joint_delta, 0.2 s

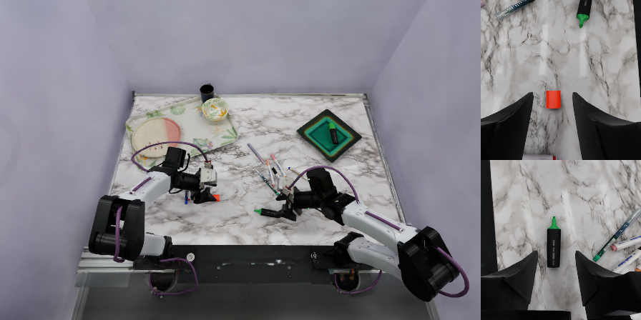R joints 31 60 21 -3 -41 -32, 165 -88 74, 13 85 -51, 99 -15 -1, 54. L joints -10 79 36 -26 57 64, 220 139 75, 4 -86 -50, -100 -6 2, 54. Camera -160 54 966, 50 -1 -87, 0 -100 1

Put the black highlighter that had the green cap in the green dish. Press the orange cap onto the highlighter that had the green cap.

R501502497503502503501 L500500500500500500501
